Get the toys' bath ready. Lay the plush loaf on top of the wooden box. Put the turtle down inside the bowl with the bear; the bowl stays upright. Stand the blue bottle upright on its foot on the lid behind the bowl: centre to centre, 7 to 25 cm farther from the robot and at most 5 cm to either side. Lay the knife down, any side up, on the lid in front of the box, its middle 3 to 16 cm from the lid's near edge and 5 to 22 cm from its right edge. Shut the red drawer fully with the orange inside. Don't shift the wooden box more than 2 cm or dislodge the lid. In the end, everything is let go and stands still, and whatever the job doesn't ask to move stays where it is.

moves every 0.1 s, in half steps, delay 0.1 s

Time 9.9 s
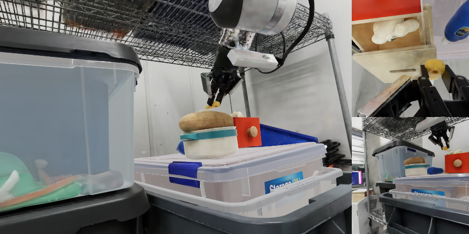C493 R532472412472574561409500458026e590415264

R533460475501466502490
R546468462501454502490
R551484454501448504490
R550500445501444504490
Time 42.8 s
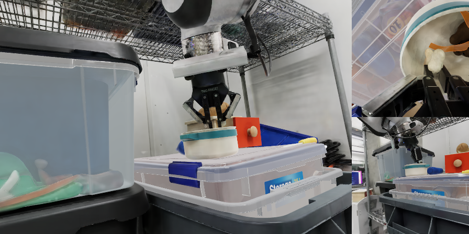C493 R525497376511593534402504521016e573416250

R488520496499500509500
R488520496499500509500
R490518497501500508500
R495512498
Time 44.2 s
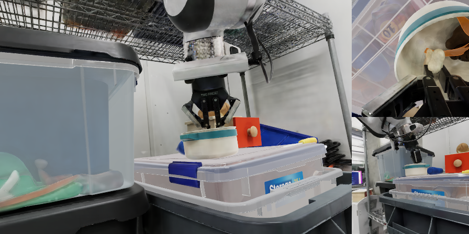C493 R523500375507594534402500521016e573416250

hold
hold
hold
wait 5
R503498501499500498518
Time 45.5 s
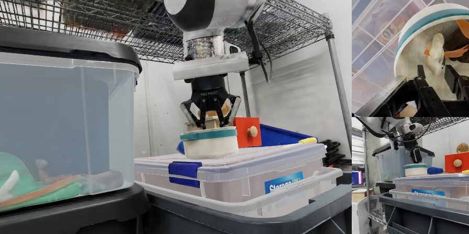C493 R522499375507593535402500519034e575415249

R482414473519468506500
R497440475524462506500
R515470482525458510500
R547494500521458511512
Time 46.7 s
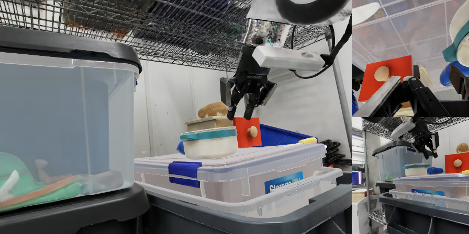C493 R541488382478579558405495470046e614410251

R566510559518470502500
R551506545514476503500
R546508551513476506500
R543508559515472505500
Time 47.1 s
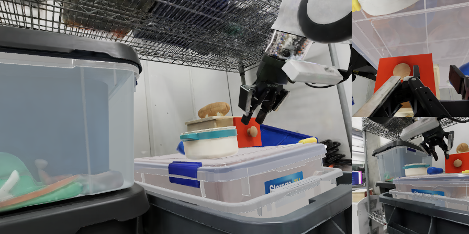C493 R551491389471575560409498458046e621412255

R542508563515474505500
R531508574515478505500
R520504584515480505500
R496492589514486503500
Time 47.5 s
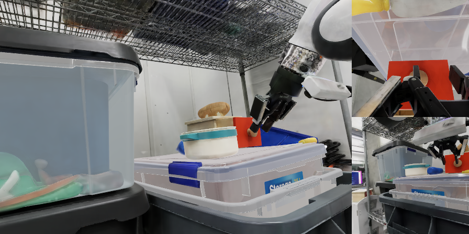C493 R557497395463572559414498448046e629417263

R480478590511492502500
R467466595511496500500
R465458598510498498500
R470456594510500498500
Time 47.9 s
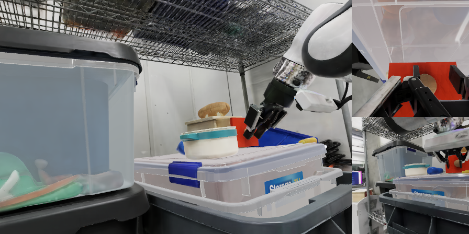C493 R553500403458570558417497444046e631423272

R477458587508500497500
R486458579508502497500
R494458572508504497500
R499458566508504497500
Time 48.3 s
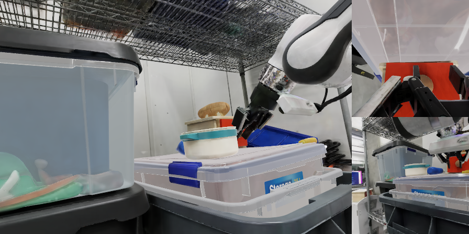C493 R547500411457569558418497442046e628426279

R503456561508504497500
R505456556506506498500
R507454555506506498500
R507454553508506497500
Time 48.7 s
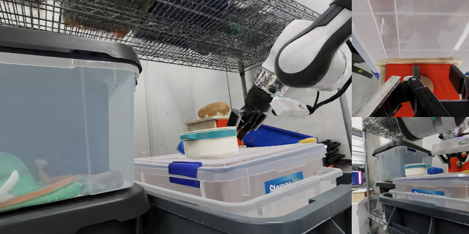C493 R545500414457569557419497442046e626429283

R507452553508506497500
R509452548508506499500
R510452545508506499500
R513450540508506499500
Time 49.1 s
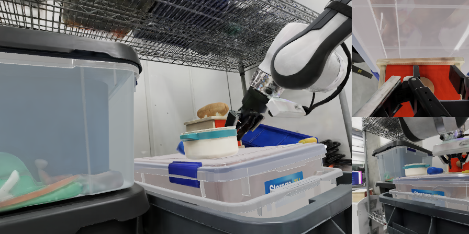C493 R543501416457570557419497442046e625430284

R514450539508506499500
R516450537508506499500
R516450537508506497500
R514454533506504498500
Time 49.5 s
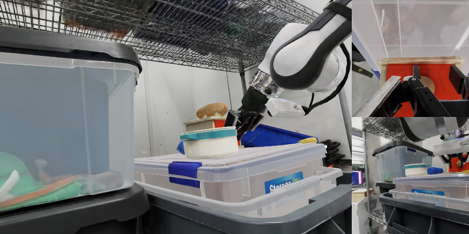C493 R544500418457569558418498443046e625430285

R509464524506504498500
R505478513
R503496501
R504508494
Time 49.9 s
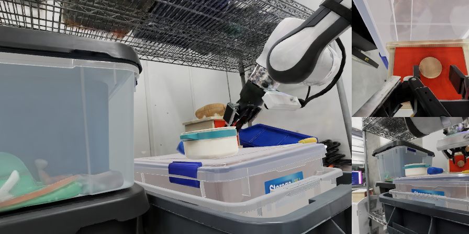C493 R545494422458567561417500444046e624430285

R506508493
R506506493
R504504492
R502504493
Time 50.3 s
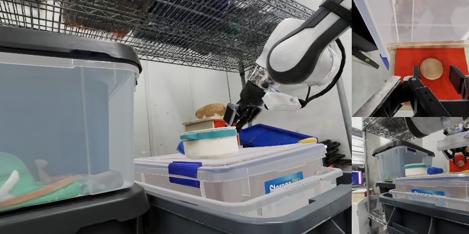C493 R545494422459568561417500444046e624430285

R502502493
R502502493
R502500495
R502500495
R503498497
R504498499
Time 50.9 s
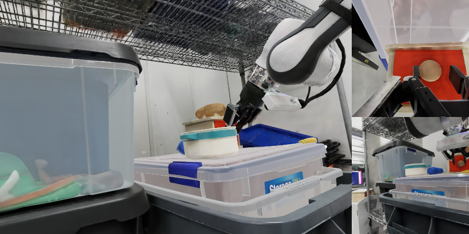C493 R545495421459568561417500444046e624430285

R504498499
hold
hold
hold
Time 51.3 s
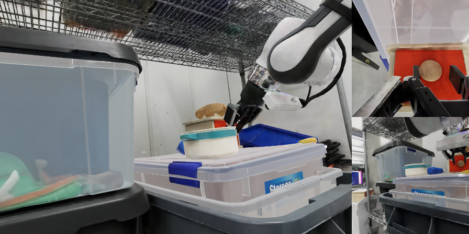C493 R545495421459568561417500444046e624429284

hold
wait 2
R503484473496502501500
R507468449494506500500
R488464432483514495500
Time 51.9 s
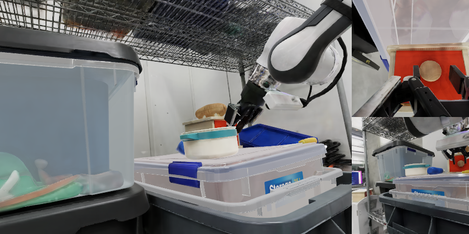C493 R545494420459568561417500445046e624428283

R466470425474524488500
R440478428469528486514
R420480433469530486514
R434484454477524489512
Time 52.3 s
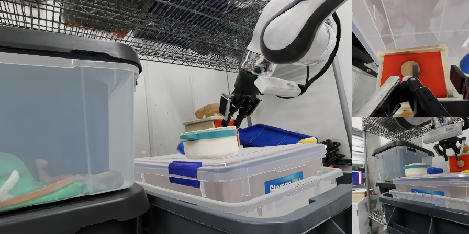C493 R540490410468576556412498453053e618422277

R435482468477524489531
R434484477476524492528
R436486483478522493526
R425486487476520494517
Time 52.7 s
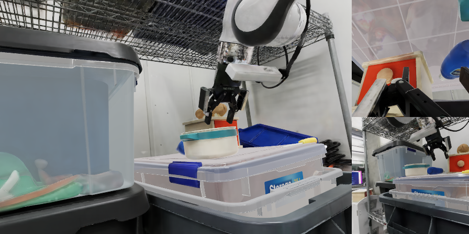C493 R530489402480584550406499465076e609419274

R426490491478520493508
R427494497478518493500
R440500505482512496500
R448514515483508500500
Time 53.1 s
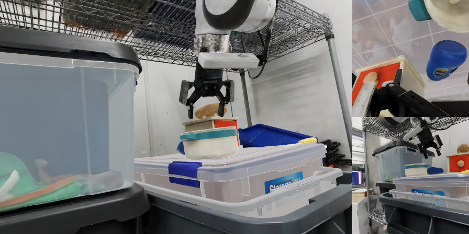C493 R521485397490589544403501476088e602421276

R457526522485508501500
R462532524487506500500
R463532522487504500500
R464528517489504500500
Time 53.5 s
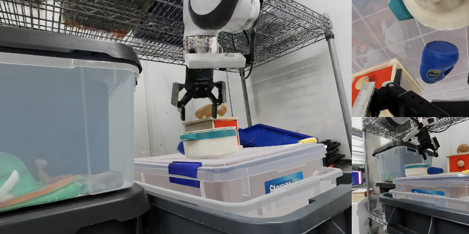C493 R516487398493591540402501480088e599424281

R466524517489504500500
R467522514491502499500
R467520514491502499500
R471520513491502499500
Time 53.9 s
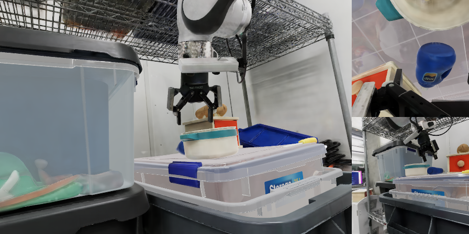C493 R514490399494593537402501482088e597428285

R475516513492502501500
R479514512494500500500
R483512511
R486512509
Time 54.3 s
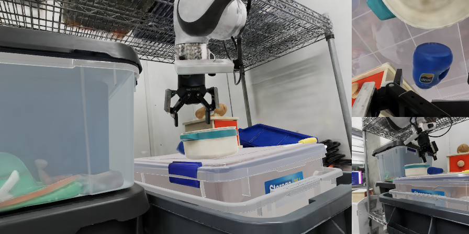C493 R512490399494593536401500484088e595429287

R486512507
R486512507
R486510509
R490504508
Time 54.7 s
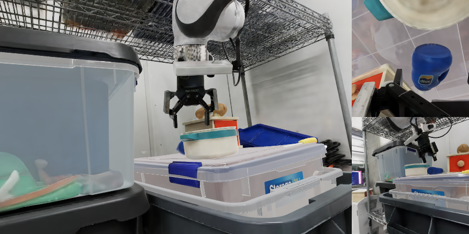C493 R511492399495594535401501484088e594431288

R496500508
R499496504
R503494501
R502496499
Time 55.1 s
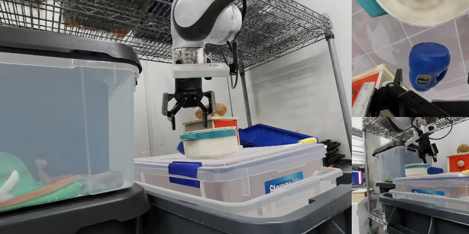C493 R510492400494594534401500484088e593433289

R501498497
R501500496
R501500496
R503500497
